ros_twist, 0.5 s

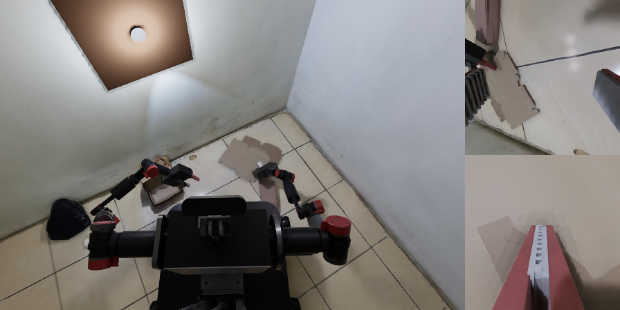R 556 -219 26, 49 28 -83, 50 -87 0, 0. L 389 173 231, 0 -62 -79, -20 77 -60, 70. Camera -129 -40 1490, 48 -1 -88, -2 -100 0

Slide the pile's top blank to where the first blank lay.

right_twist: {linear: {x: -0.008, y: 0.016, z: 0.000}, angular: {x: -0.02, y: 0.02, z: 0.01}}
right_gripper: {position: 0.000}
left_twist: {linear: {x: 0.000, y: 0.000, z: 0.000}, angular: {x: 0.00, y: 0.00, z: 0.00}}
left_gripper: {position: 0.070}
